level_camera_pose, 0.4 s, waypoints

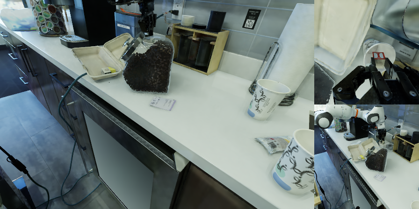R -25 162 836, 14 98 13, 44 -18 88, 28. Camera 303, 5 57 82, 100 -8 0
R494540459514598513544482588028

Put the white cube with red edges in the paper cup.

R496548462516598515544479588000
